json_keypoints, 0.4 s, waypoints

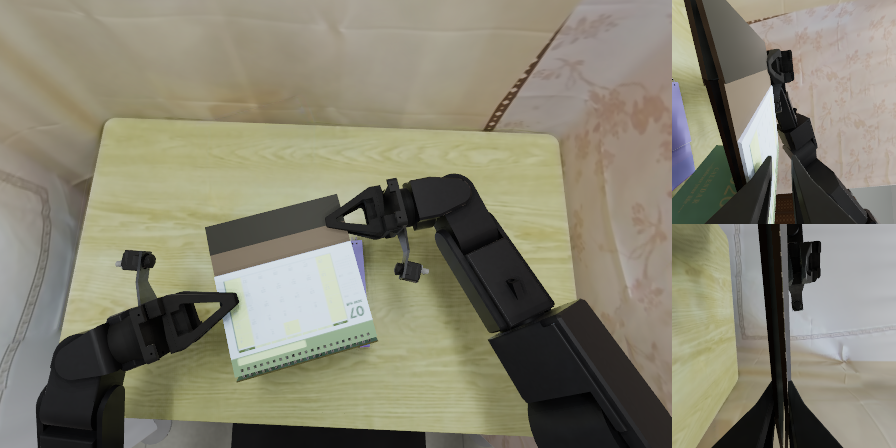R 538 -18 209, -20 98 2, 0 -2 100, 9. L 427 119 233, 36 -93 -1, -12 -6 99, 15. Camera 431 -21 671, 22 0 -98, 0 -100 0
{"right": {"points": [561.7, -135.7, 207.0, 537.6, -17.9, 195.1, 537.5, -18.5, 223.7]}, "left": {"points": [384.3, 230.7, 234.7, 425.4, 117.7, 250.1, 429.4, 119.8, 215.6]}}

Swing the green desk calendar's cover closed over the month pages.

{"right": {"points": [561.8, -135.7, 207.0, 537.6, -17.9, 199.5, 537.6, -18.4, 219.5]}, "left": {"points": [385.4, 230.7, 235.2, 426.5, 117.7, 250.6, 430.5, 119.8, 216.3]}}
